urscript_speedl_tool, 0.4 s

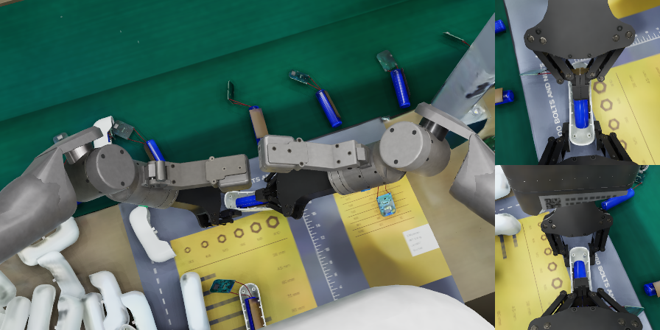R 21 838 223, -73 68 -4, -5 0 100, 0. L -22 869 221, 64 76 5, 8 0 -100, 29. Camera 889, 0 95 31, 100 0 0

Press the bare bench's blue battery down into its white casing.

speedl(in_tool([-0.020, -0.001, 0.016, 0.00, 0.00, 0.00]), a=5) # right
rq_move(255) # right
speedl(in_tool([0.000, 0.000, 0.000, 0.00, 0.00, 0.00]), a=5) # left
rq_move(255) # left
